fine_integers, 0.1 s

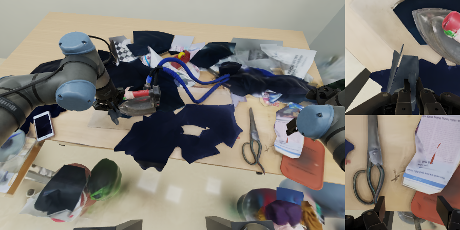R 373 -494 177, 0 0 -100, -13 -99 0, 68. L 506 227 190, -1 0 -100, 63 -78 0, 9. Camera 153 -4 760, 48 -1 -88, -3 -100 -1
37324,-49381,17741,-31345,2103,55,6842,50584,22691,19019,-29615,-10396,101,890

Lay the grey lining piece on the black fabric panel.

37309,-49383,17729,-31347,2104,63,6764,50452,15618,18624,-30337,-8227,135,3
